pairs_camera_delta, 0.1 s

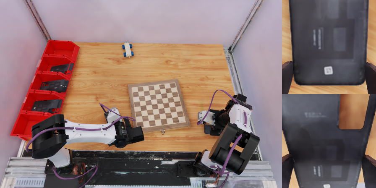R 401 167 996, -10 41 91, 12 -90 42, 76. L -104 193 977, -19 -13 97, 92 -37 13, 76. Camera 992, 1 -49 -87

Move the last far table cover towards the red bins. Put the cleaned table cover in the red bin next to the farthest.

R: position x=+1 y=-6 z=-4 rotation rx=+0.6 ry=-0.1 rz=+0.0 grip=-13 | L: position x=-4 y=+1 z=-2 rotation rx=-0.6 ry=+0.0 rz=-0.5 grip=-13
